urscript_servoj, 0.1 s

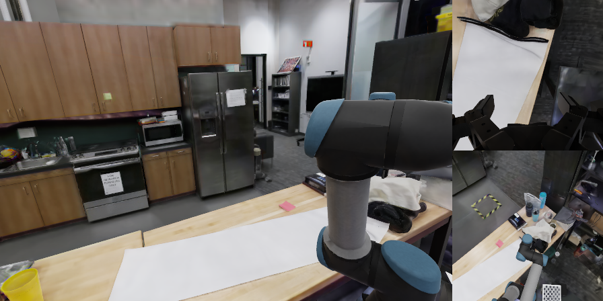R joints -200 -111 114 -93 -89 11, 366 15 305, 0 2 -100, -51 -86 -2, 85. Camera -549 255 677, 89 34 -30, 34 -94 -6
servoj([-3.4854, -1.9341, 1.9931, -1.6273, -1.5541, 0.1945])
rq_move(0)

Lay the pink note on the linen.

servoj([-3.3100, -1.7194, 1.9488, -1.7959, -1.5606, 0.0023])
